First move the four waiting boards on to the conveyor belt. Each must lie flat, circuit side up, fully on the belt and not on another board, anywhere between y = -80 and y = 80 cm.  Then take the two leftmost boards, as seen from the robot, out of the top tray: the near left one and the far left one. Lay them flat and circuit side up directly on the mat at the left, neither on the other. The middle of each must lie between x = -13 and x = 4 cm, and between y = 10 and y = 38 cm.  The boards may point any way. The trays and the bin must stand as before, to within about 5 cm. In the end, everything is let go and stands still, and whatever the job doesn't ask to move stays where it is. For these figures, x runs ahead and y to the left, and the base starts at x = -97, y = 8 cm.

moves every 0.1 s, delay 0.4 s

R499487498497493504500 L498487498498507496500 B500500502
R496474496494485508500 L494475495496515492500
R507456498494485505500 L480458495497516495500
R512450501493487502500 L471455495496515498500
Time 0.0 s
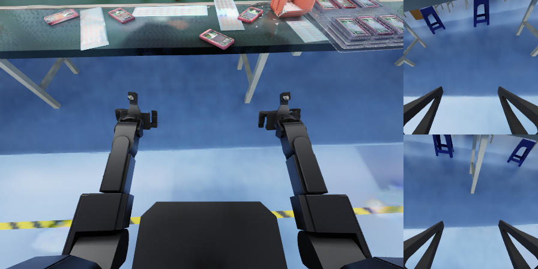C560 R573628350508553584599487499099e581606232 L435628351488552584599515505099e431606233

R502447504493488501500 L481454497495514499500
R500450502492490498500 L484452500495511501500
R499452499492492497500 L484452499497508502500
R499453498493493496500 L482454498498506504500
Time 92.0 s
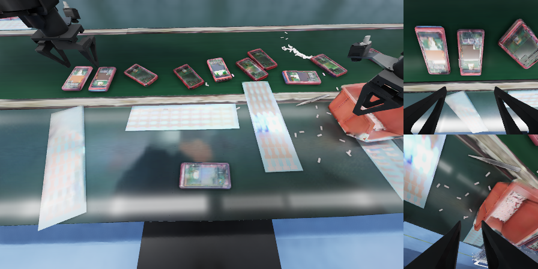C560 R595572307499600499583501556036e642502249 L409576354500600500600500500086e390501282

R539492510503511500500
R539492509503511499500
R539492509502511499500
R538493509502511500500
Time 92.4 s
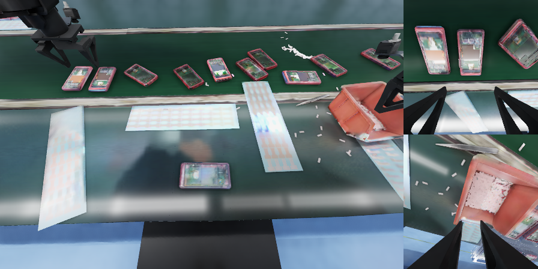C560 R609573309499600498590502544032e644504242 L409576354500600500600500500086e390501282

R539494509503511500500
R539495508503510500500
R538496507502510501500
R525496506502507501500
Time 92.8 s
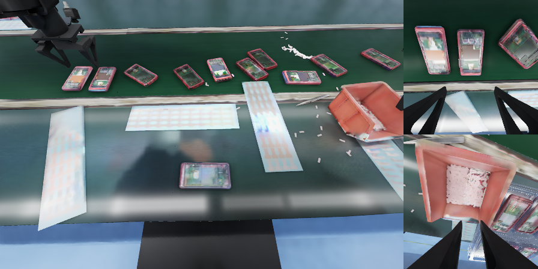C560 R622573310500600499594501533032e645505238 L409576354500600500600500500086e390501282

R521499505501506500500
R519501503501505501500
R521501504501506501500
R514500503501504501500
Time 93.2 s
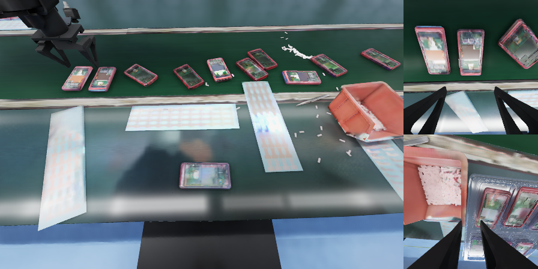C560 R637573312501600500598499520032e646505236 L409576354500600500600500500086e390501282

R508504502500502501500
R505507502500502501500
R504508502
R502506503
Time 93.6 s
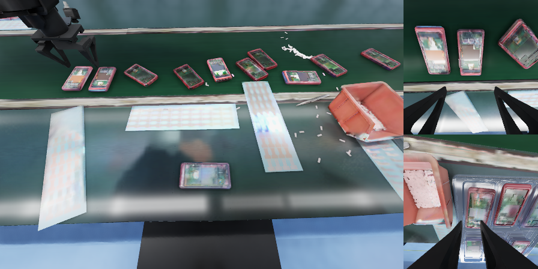C560 R645573313501600501599499513032e646505236 L409576354500600500600500500086e390501282

R501505503500501501500
R501505503
R501505504
R500503504500501501500
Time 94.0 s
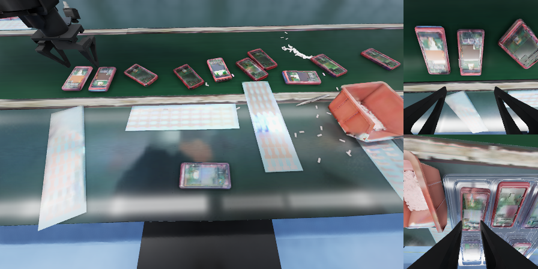C560 R648576313501600501599499511032e646506236 L409576354500600500600500500086e390501282

R497501505
R495498506
R495498505
R495498505
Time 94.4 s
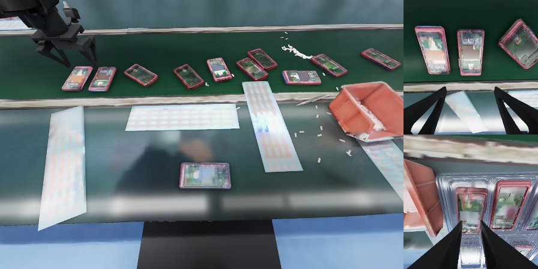C560 R650579312501600501600499509032e646506236 L409576354500600500600500500086e390501282

R495498506
R496498505
R497499503
hold
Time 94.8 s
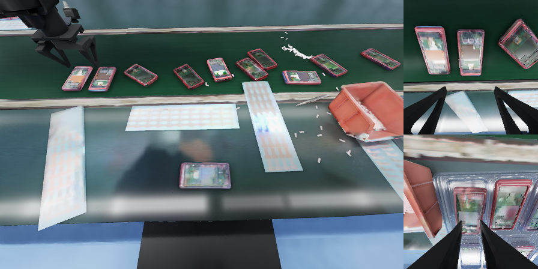C560 R651579312501600501600499508032e646506237 L409576354500600500600500500086e390501282

hold
hold
R500502499500501500500
R500505497500503500500
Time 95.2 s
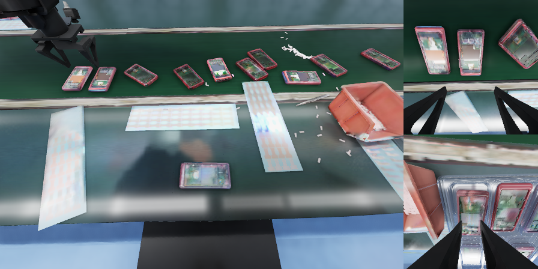C560 R649579313500600502600500509032e646506238 L409576354500600500600500500086e390501282

R500506496
R499506494499502500500
R499507494500503500500
R498507494500503501500
R498507494
R500506495
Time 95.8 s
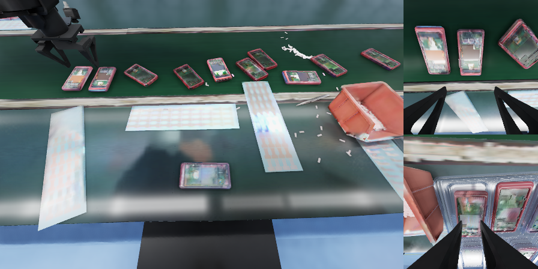C560 R650580313501600502600499505032e646506238 L409576354500600500600500500086e390501282

R501507496
R501507496
R501507496
R501507497
